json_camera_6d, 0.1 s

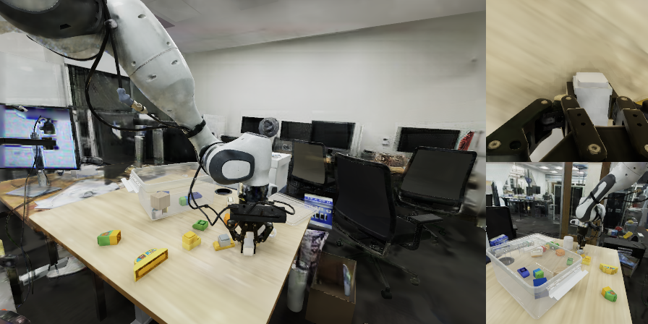R 16 263 589, -6 97 23, -100 -6 -2, 32. Camera 403, 6 -97 -23
{"arm": {"position": [0.016, 0.263, 0.589], "rotation": [0.007, 0.230, -0.973, -0.998, -0.061, -0.022], "gripper": 0.032}}

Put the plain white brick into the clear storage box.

{"arm": {"position": [0.013, 0.259, 0.586], "rotation": [0.008, 0.225, -0.974, -0.997, -0.068, -0.023], "gripper": 0.000}}
